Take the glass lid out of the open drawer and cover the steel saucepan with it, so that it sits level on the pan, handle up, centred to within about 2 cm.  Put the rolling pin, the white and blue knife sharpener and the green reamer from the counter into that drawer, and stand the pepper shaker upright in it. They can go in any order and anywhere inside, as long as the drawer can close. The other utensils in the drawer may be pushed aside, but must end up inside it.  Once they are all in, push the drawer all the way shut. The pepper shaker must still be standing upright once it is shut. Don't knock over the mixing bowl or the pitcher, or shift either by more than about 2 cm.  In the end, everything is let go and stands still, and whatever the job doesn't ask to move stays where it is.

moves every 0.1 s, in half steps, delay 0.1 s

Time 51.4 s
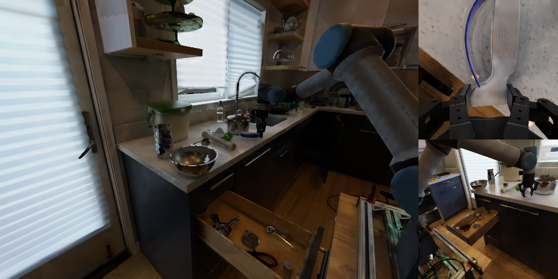C520 R579583503500600501501499600043

R480500428512518503490
R480500408516520506490
R480500393518522507490
R483500379518524507490
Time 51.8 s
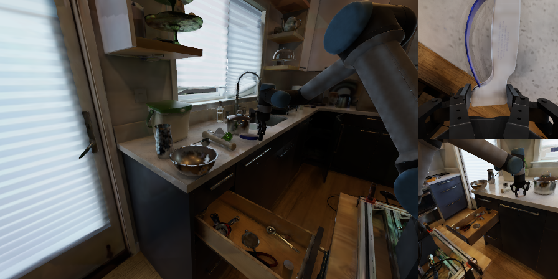C520 R576582489498600510513491599043

R485498369518524507490
R491498362517524510490
R497498360518522512490
R502498367516522513490
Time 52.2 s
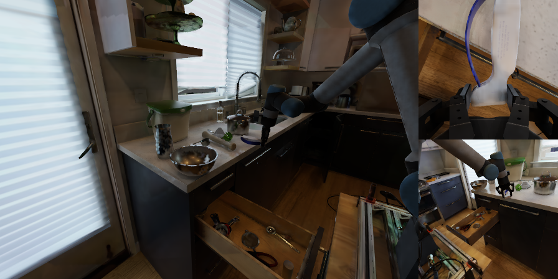C520 R574582466494597522528481594043

R504498377514520512490
R505498395508516509490
R506498417508512508490
R504500448504506505490
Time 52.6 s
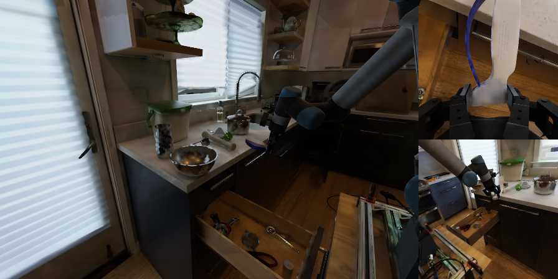C520 R574581444491595530540476588043

R502500475
R502502495
hold
hold
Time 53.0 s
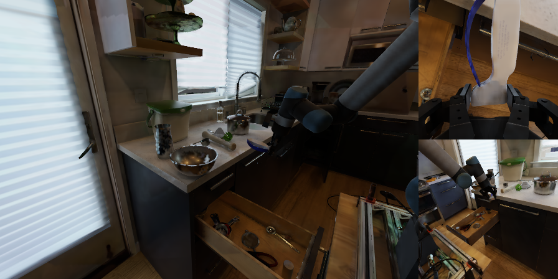C520 R575581440490594532542475587043

R501504497
R501504497
hold
R499518492
R492562471493502499490
R484622437487504499490
R483674399480504498490
R488702360477506497490
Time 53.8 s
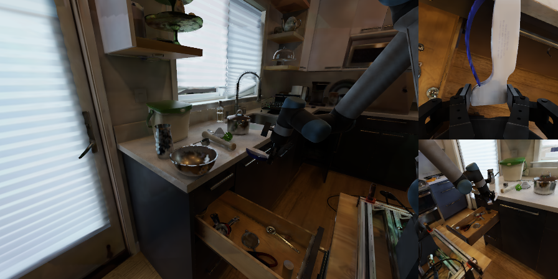C520 R573595433490596528544479588043

R499710324474506496490
R514700300473506494490
R529674289475506491490
R541640297476506491490
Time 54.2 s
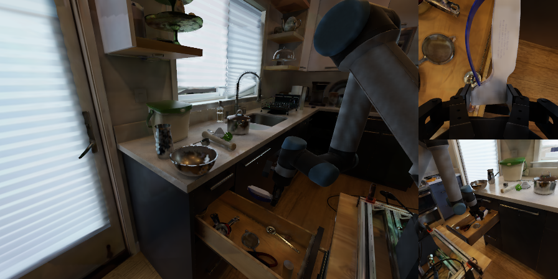C520 R573631401494599513546492588043

R546604319481506491490
R543570357483504492490
R528540408491504493490
R513516460
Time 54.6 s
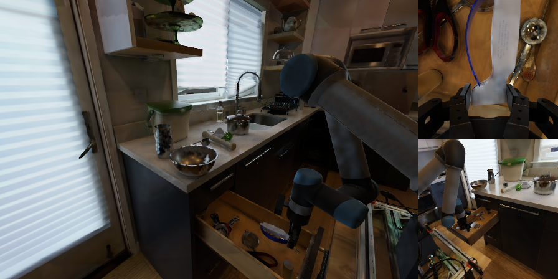C520 R581649371499600501549499587043

R504506489
R502502499
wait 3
R502512499
R502524499
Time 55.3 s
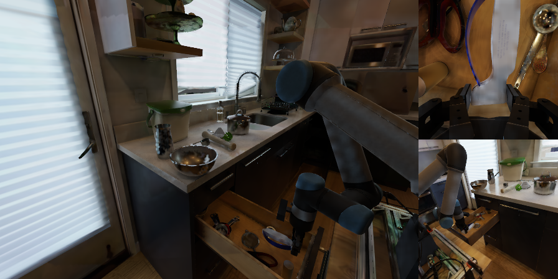C520 R582651368500600500550500587043

R500530500
R500530500
R500532500
R500530500
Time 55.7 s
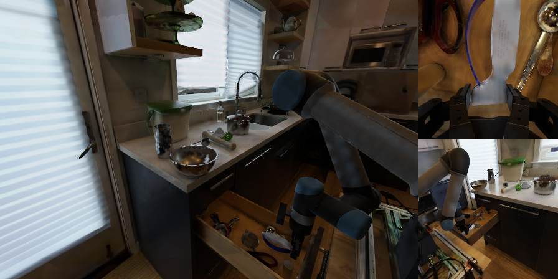C520 R582655367500600500550500587043

R498530501
R499526503
R500528500
R500520500
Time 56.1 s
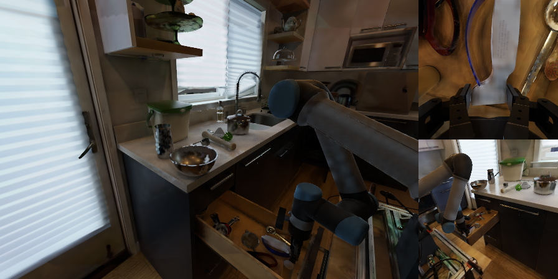C520 R582661367501600500550500587043

R500516500
R499514503
R501512502
R501508502
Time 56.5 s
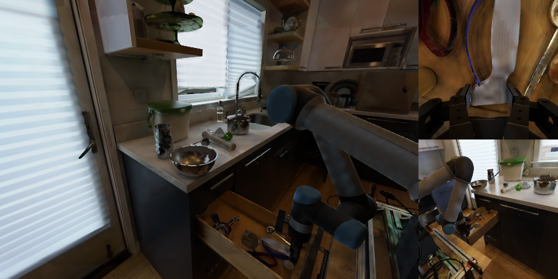C520 R582664367501600500550500587043

hold
hold
hold
R498502501
R498502501500500500516
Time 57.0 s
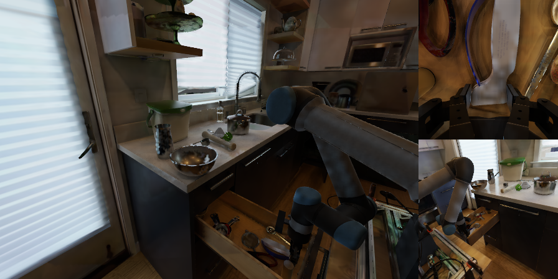C520 R582664367501600500550500587043

R500502500500500500516
R500500500498500501516
R500500500500500500511
hold
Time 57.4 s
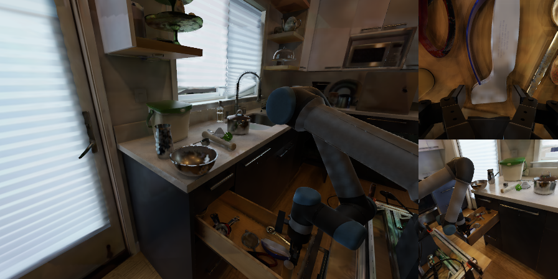C520 R582664367500600500550500587059

hold
hold
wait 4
R500488500
R500476500
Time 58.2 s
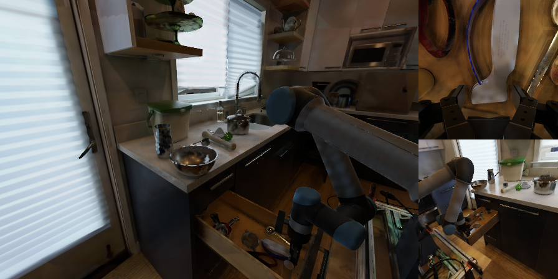C520 R582664367501600500550500587059

R500472500
R500472500
R500470500
R500472500
